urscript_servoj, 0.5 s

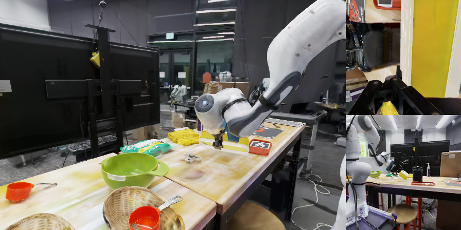R joints 0 -8 6 -142 -70 126 32, 508 -102 84, 31 -74 -60, -25 54 -80, 70. Camera -24 605 361, 78 -59 -18, -60 -80 1
servoj([0.0064, -0.1366, 0.1074, -2.4852, -1.2281, 2.1909, 0.5523])
rq_move(53)

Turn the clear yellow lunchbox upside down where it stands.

servoj([0.0074, -0.0974, 0.1210, -2.4811, -1.2829, 2.1748, 0.6274])
rq_move(169)
